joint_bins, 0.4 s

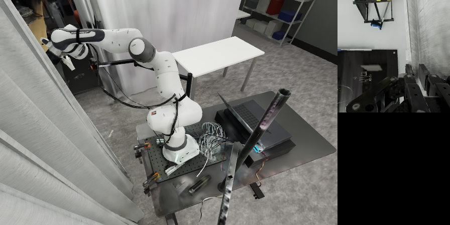R joints 85 -51 -111 -82 7 136 -70, 641 -490 403, 80 25 -55, -29 96 3, 15. Camera 184 469 957, -21 -64 -74, -95 31 0

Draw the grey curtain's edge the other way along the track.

136 122 123 143 123 124 132 0
